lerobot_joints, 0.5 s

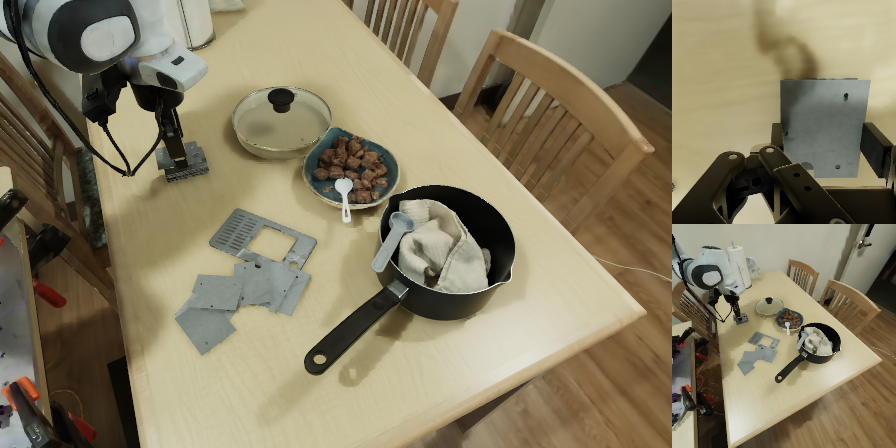R joints 35 24 0 -146 2 169 36, 357 248 46, -2 0 -100, 3 100 0, 59. Camera 372 -392 586, 27 55 -79, 92 -40 4
{"j1.pos": 34.9, "j2.pos": 23.6, "j3.pos": 0.0, "j4.pos": -146.4, "j5.pos": 1.6, "j6.pos": 169.4, "j7.pos": 36.3, "grip.pos": 67}

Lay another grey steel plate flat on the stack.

{"j1.pos": 34.8, "j2.pos": 26.1, "j3.pos": -0.1, "j4.pos": -144.5, "j5.pos": 0.7, "j6.pos": 170.4, "j7.pos": 36.2, "grip.pos": 52}
